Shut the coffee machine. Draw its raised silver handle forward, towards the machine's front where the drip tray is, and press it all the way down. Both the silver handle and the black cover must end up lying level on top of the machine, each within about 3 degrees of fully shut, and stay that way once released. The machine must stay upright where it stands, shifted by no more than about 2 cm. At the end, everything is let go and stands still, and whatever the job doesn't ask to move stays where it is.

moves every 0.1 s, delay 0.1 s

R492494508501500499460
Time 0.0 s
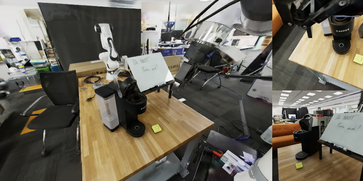C530 R538554333464593494442472423089e653488259

R485487516502501499460
R469478533505501497460
R457472546506501496460
R445473557507502494460
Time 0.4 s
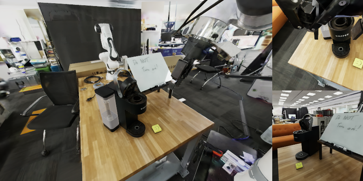C530 R534550337463593497442474423062e650485262

R438475564507502493460
R434481568507502493460
R432484570507503493462
R431487570507503493471
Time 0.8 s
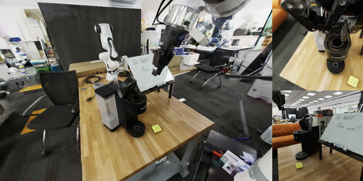C530 R518542353466594504441482422024e633476273

R431489570507503493481
R433491568507503494490
R435493566507503495500
R443495559507503495500
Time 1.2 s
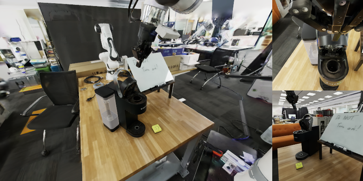C530 R500539371471595512439491422000e612472287

R451497551506503496500
R463498539505502496500
R473497529503502497500
R485497518502502497500
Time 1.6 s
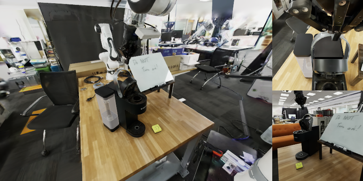C530 R485539385474595518437498422000e597475297

R493496509501502498500
R499497504
R502497500
R504498500
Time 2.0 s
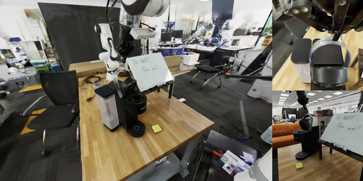C530 R482538388474595520437499422000e593476300

R504499499499501497500
R503500499
hold
hold
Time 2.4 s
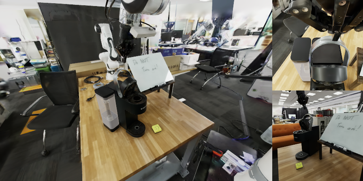C530 R482537387476595519437500423000e593476300

R500501502
hold
hold
hold
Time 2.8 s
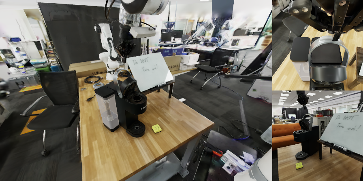C530 R483538388477595519436500423000e593476301

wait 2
R491501507
R482503515
R473507524
R466512531
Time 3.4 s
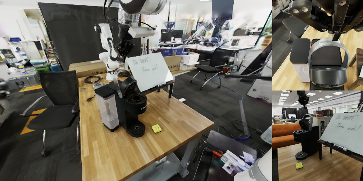C530 R480538390476595520436500423000e590477302

R470512527
R471518525
R471521524
R476525519
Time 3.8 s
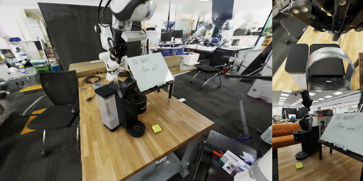C530 R473542397477595520436501423000e582482309

R480529515
R488529508
R494526502501499503500
R503518494501499503500
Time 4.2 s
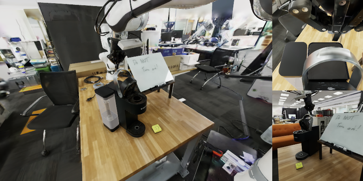C530 R468551401479596519436501423000e577486313

R511513487501499503500
R519501480501499503500
R525491475501499503500
R532485469501499503500
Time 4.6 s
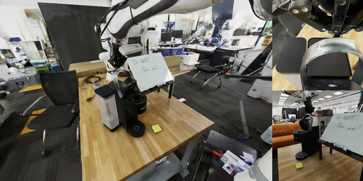C530 R470556400479596519436501423000e578485312

R539485463501499503500
R546493457
R550499453
R542504460
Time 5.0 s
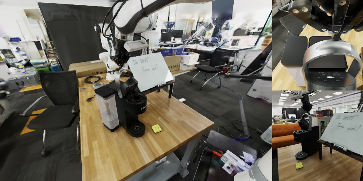C530 R476551394477595520436500423000e585480306

R543510459
R544514459
R537515465
R539518463
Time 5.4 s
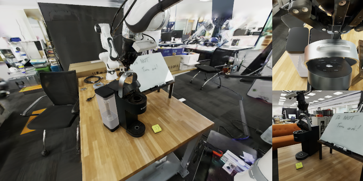C530 R486551386477595519436500423000e595475300

R540521462
R534518468
R535521467
R535523467
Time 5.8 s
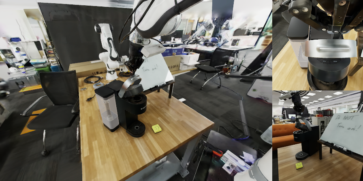C530 R494555379478596519436500423000e602473294

R536527467
R536529467
R533531469
R529530473
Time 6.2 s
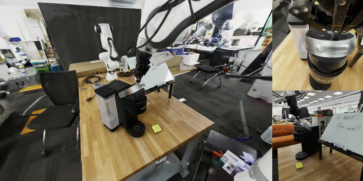C530 R502563373478596518437500423000e608472290

R522522479502500503500
R517519483502500503500
R513516486502500503500
R511515489502500503500
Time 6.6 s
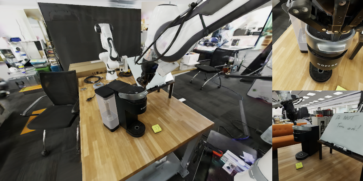C530 R508571368479596518437501422000e611472287

R508512491502500503500
R506510492502501503500
R505508494502501504500
R504507494502501504500
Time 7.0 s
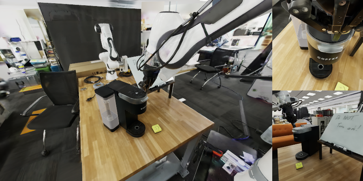C530 R510576366479596518437501422000e612472287

R504508495502500504500
R504508495502500503500
R504508496502500503500
R503506497502500503500
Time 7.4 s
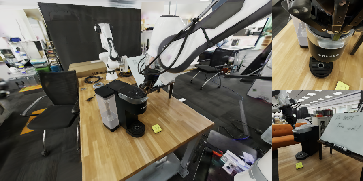C530 R510578366479596518437501422000e612472287

R502504497502500503500
R501503498502501503500
R501503498502501503500
R501503498502500503500
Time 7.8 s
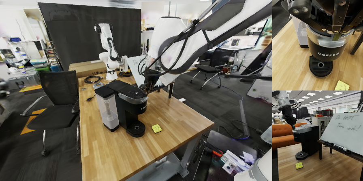C530 R511579365479596518437501423000e612472287

R501503498502500503500
R502503497501500503500
R502503497
R502503497
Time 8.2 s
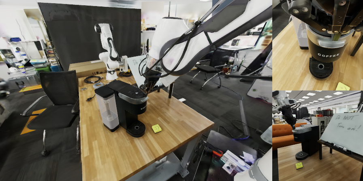C530 R510578365477595520437501422000e612472286

R502503497
R502503497
R502503497
R502503497
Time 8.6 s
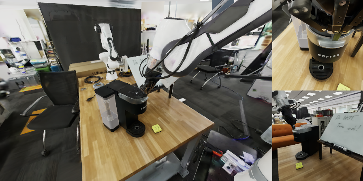C530 R511578365476595520437500423000e613472286

R502503497
R503493496
R504483495
R508467492499500499540
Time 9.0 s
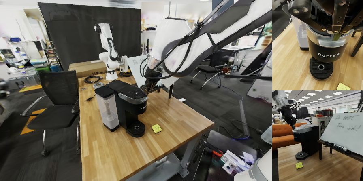C530 R511579365476595520437500423000e614472285

R512451489499500500540
R515437486500500500540
R517430484500500501540
R519430482501500501540
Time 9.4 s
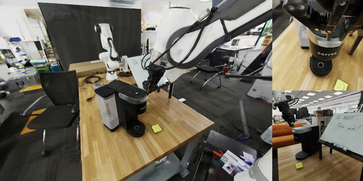C530 R515571362477595519437500423025e620473281

R521432480501500501540
R515449485500500501540
R508465490500500500540
R502478495500500500532
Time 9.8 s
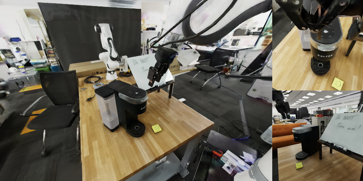C530 R521556358476595520437500423061e630475274

R498486498500500499523
R497488499500500499514
R497488500500500500505
R497488501
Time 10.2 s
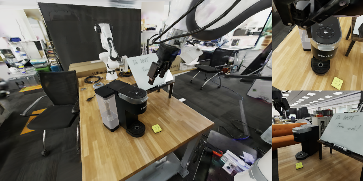C530 R521554357476595519437500422089e632476272

R498490501
R499493501
R500497501
hold
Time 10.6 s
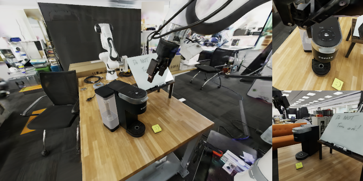C530 R520552357476595519437500422089e632476272

R501501501
R501501501
R501501501
R501501501
hold
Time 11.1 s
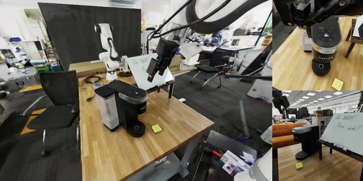C530 R521551357476595520437500423089e632476272

hold
hold
hold
hold
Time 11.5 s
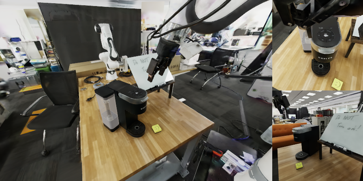C530 R521551357476595520437500423089e632476272

hold
hold
hold
hold
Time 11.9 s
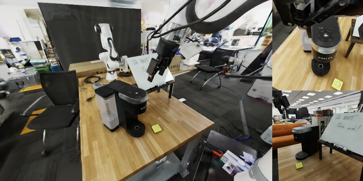C530 R521551357476595520437500423089e632476272

hold
hold
hold
hold
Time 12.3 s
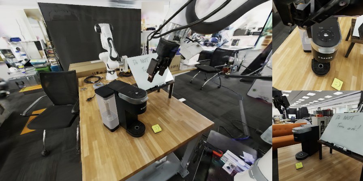C530 R521552357476595520437500423089e632476272

done
